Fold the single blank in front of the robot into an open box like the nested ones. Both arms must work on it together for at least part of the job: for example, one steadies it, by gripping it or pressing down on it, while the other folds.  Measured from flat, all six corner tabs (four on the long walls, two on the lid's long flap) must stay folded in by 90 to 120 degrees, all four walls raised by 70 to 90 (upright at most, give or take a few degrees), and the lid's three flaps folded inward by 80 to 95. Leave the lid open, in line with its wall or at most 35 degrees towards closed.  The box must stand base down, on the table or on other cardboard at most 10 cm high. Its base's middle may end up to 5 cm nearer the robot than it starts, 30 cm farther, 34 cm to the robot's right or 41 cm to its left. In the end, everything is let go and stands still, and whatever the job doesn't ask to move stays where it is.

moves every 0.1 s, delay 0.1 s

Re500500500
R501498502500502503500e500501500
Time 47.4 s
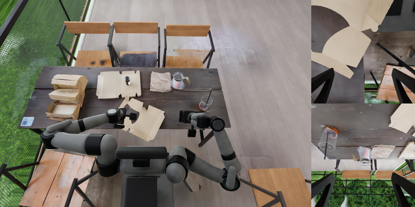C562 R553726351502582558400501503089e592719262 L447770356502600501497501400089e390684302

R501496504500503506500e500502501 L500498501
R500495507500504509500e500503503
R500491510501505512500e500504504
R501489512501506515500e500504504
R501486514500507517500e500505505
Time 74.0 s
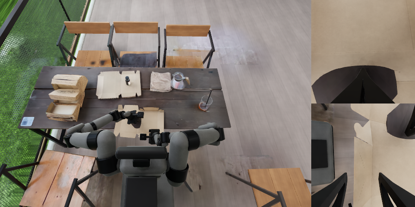C562 R494797341460585534501463593049e580708314 L475802370558582496491501400000e397717311

R500503508
R502498508
R501492511
R501487515
R501483521
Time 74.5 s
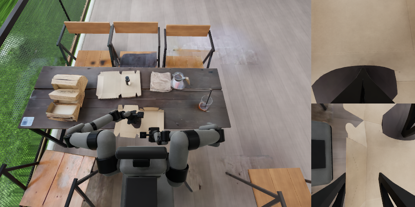C562 R494796344459585533500464593049e581709313 L475802370558582496491501400000e397717311

R500490514498501501477e502495501
R499500503493501501477e501500500
R498505495489501501474
R498506494489501501489
R498506496490501501481
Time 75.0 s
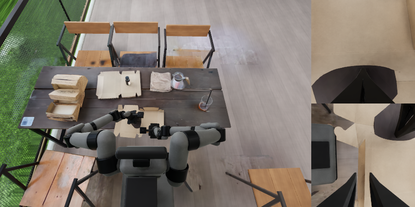C562 R493794347459588525501473596016e582707314 L475802370558582496491501400000e397717311

R499507496490502500487
R498504498494501500500
R498503500
R499503500
R499503500
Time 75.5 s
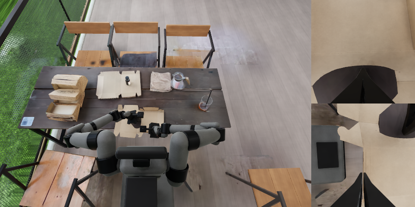C562 R493795346459590517503483598002e581707315 L475802370557582496491501400000e397717311

R499503500499500501534
R499503500499500501534
R499502500499500500525
R497499500500500501506
hold
hold
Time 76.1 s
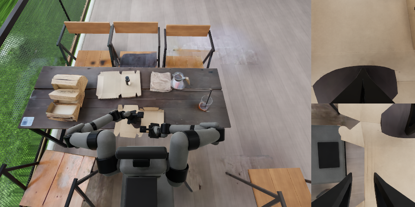C562 R493796346459590516503484599033e581708315 L475802370557582496491501400000e397717311

hold
R500497501
R500494501
R500480501
R500467500
R501474503
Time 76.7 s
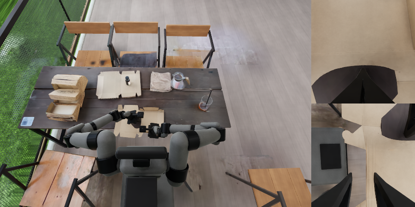C562 R492792345458589515503485599033e582705314 L475802370557582496491501400000e397717311

R517491498504500498516e506476492
R532500489506499498516e512470482
R530500492506500498510
R527497498508501498500
R520495495508499500500
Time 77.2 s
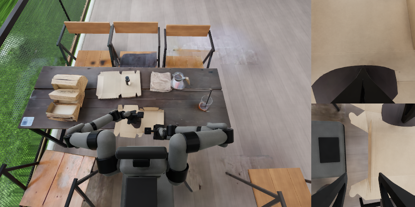C562 R502788342460589521503479598048e586695309 L475802370557582496491501400000e397717311

R523498490506500500500
R518498497505501499500
R510502499505500499500e499491498
R505505500505499500500e497496502
R506507501505499500500
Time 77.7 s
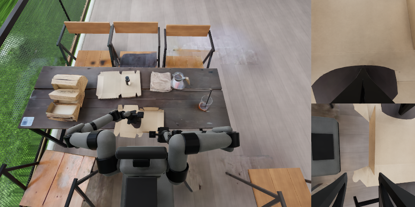C562 R509788338459587528502471596049e588689303 L475802370557582496491501400000e397717311

R505505501504500500500
R504505500503500500500
R504506498503500500500
R503505498
R503505498502499499500
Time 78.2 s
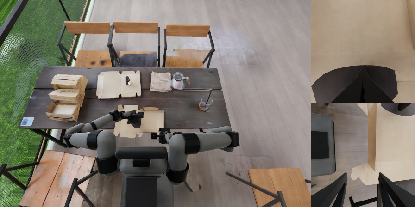C562 R511791339459585533502465594049e588690303 L475802370557582496491501400000e397717311

R503505499
R502503499502500500500
hold
hold
hold
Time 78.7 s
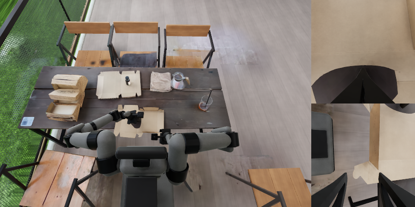C562 R512792339460585534502463593049e588691303 L475802370557582496491501400000e397717311

hold
R500507502
R500513505
R499513506
R498507508
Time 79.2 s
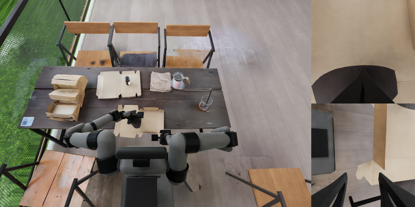C562 R513796339460585534501464593049e588693304 L475802370557582496491501400000e397717311

R499503508
R501501509
R500496510e503501496
R499492509e503499495
R500490509
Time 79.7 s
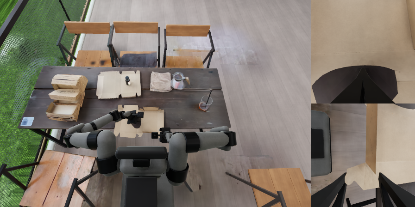C562 R512796344459584535501462593049e588695305 L475802370557582496491501400000e397717311

R502490511
R502489514
R502489515
R501495508494502501483
R501500502486504502483
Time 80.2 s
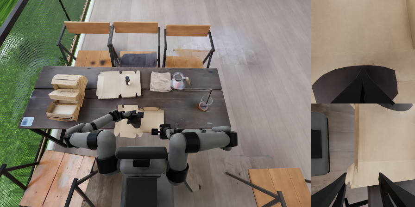C562 R512793348459585533502465593045e588693304 L475802370557582496491501400000e397717311

R501502500484506502482
R502502501485506502493
R502504499484506502488
R502504499483506502492
R501504499484506502489
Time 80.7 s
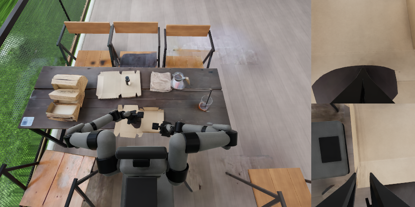C562 R513794348457589513512491599018e588693306 L475802370557582496491501400000e397717311

R500504498483506502493
R500505497483506502487
R500504498483506502492
R500503498490503501500
R500502497496501500500
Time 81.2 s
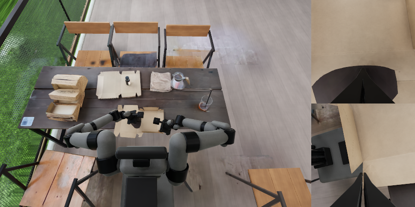C562 R513795348454589494522518596002e587695309 L475802370557582496491501400000e397717312

R499500498499500500533
R499500498499500500533
R499500499499500500525
R499500499499500500507
hold
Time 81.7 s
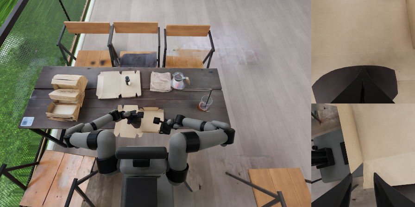C562 R513795348454588493523520595033e586695309 L475802370557582496491501400000e397717312

hold
hold
R500497499
R500494500
R501480501
R500466501
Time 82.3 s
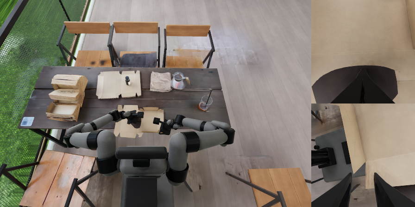C562 R513795347454588491523522595034e586694309 L475802370557582496491501400000e397717312

R502475503
R504487504505493499526
R502490502508486499526
R501490507510483500515
R501492513510483501500
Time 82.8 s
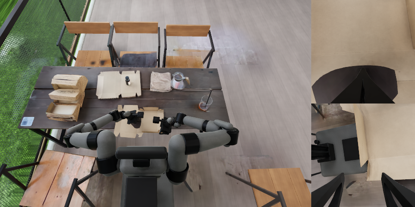C562 R513786347455589491511515598058e587688307 L475802370557582496491501400000e397717312

R503496514509484500500
R504499515509484499500
R503498515510483500500
R501498514509482500500
R503498514509483500500
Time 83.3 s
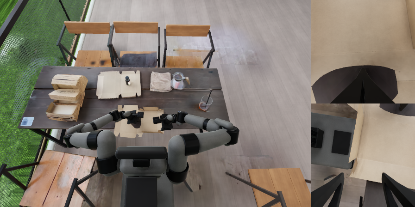C562 R514784353457590492481500598059e587686307 L475802370557582496491501400000e397717312

R502498515509483500500
R502498516509483500500
R502497516510483500500
R501496517510483500500
R502497516509483500500
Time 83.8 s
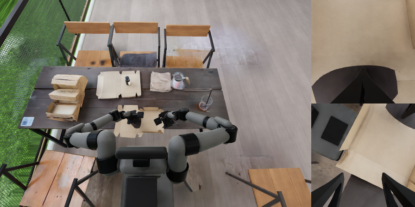C562 R515785359460591493453486587059e585687310 L475802370557582496491501400000e397717312

R502497517509483500500
R502498515509483500500
R501498514509482500500
R501498514509482500500
R501498515509483500500
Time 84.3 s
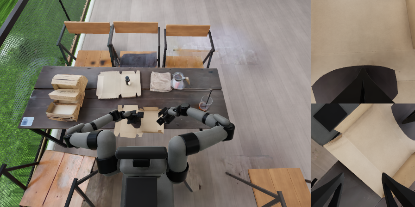C562 R516784366462592495429474566059e584688313 L475802370557582496491501400000e397717312

R501498515510483500500
R500499515510483501500
R500501513509483501500
R499510508508484501500
R498517503507486501500
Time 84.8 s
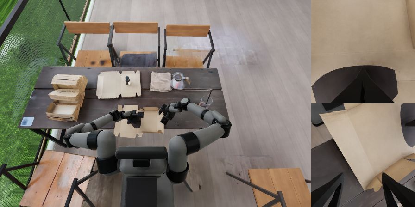C562 R518784373463593499414466537059e581691317 L475802370557582496491501400000e397717312

R498518500504489501500
R498513500503491501500e494507507
R498509501504493501500
R498508500503494501500
R499507499502495501500
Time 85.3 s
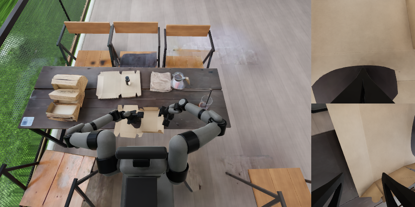C562 R517791375463593501409464520059e579695321 L475802370557582496491501400000e397717312

R500507498501496501500
R499505498501496500500
R500505499501497500500
R499505499501497501500
R500506498501496501500
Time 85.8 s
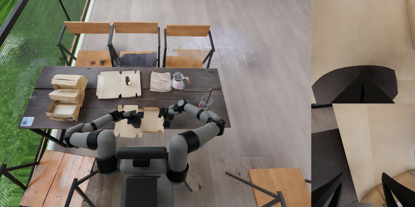C562 R517795374463593501408464514059e578697321 L475802370557582496491501400000e397717312

R500503499
hold
R499498501
hold
hold
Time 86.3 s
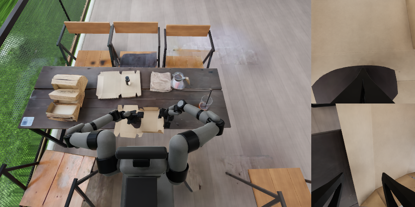C562 R517796374463593501408463511059e578698322 L475802370557582496491501400000e397717312

hold
hold
R497505504
R494510508
R492511504
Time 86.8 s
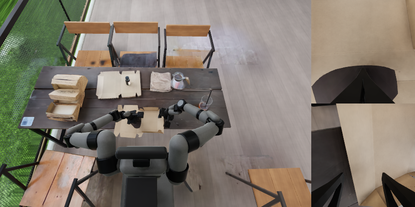C562 R517797375463593501408463511059e577699322 L475802370557582496491501400000e397717312

R492508498
R492504498
R492503500
R492497500
R494493500
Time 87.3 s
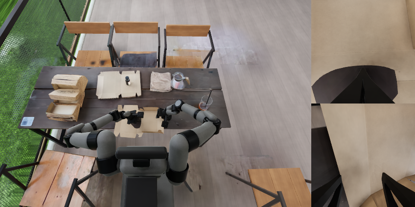C562 R513799375462593500408462510059e575701324 L475802370557582496491501400000e397717312

R492487500
R486481500
R483482501
R483485500
R493496499500498494473
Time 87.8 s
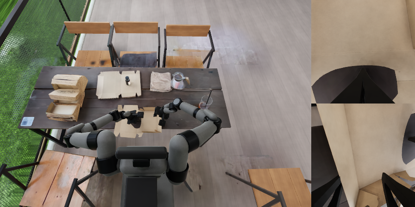C562 R508793376462592501408462511059e575699325 L475802370557582496491501400000e397717312

R501503498500496490473
R505506498500495488468
R507507499501496488485
R508507500501496488477
R508507499500495487485
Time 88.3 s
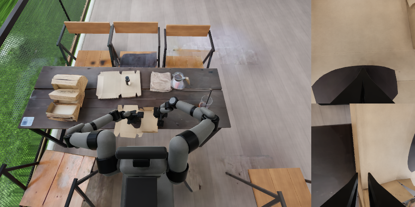C562 R508794375477597499403477504010e572698327 L475802370557582496491501400000e397717312

R505503500500497492500
hold
hold
hold
R500501501501501500535
R500501501501501500535
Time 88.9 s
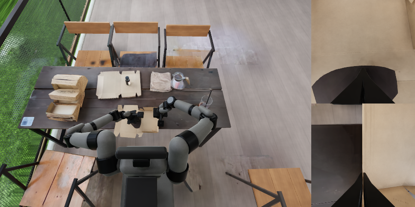C562 R510795375486599498401486501005e570697329 L475802370557582496491501400000e397717312

R500501499500500500526
R500500499500500500507
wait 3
R500497500
R500494500
R499480499 L500480497502500501540
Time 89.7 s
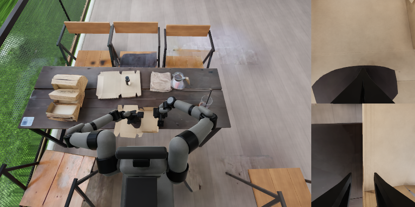C562 R510795375486599499401486501034e570697328 L475802370557582496491501400000e396716311

R501467501 L501458495505499501540
R500474505501495499466 L504462485510499502540
R498489506501490499466 L506475481515499503520
R495498504501488500480 L505489469513499504507
R490499505501488501500 L505493467511499504500
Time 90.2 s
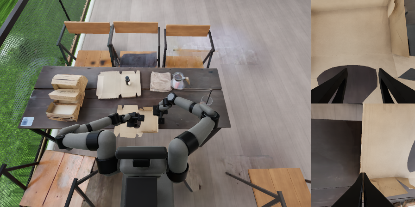C562 R509786376487599499401487493000e570692329 L476793360553585506494511401048e391708306

R488500506500488501500 L506489472513499503500
R487501506500488500500e484504512 L507489471513499503500
R484500507500485501500e481505513 L507499472515498504500
R483499509501483501500 L507507476518498505500e505508499
R483503511501483501500 L508503487512499502500e505503505
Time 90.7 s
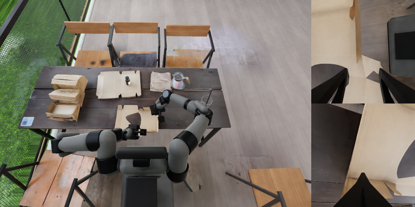C562 R504787379487599496406486470000e563695334 L476794342543587526496531405049e389706300

R483509508501483501500 L508494502506501499500
R489518500499488501500 L505487518506500498500
R494519497499494501500 L505492509503500498500
R499517498499497500500 L505493508502500498500
R500513499499497500500 L505493508502500498500e503492508
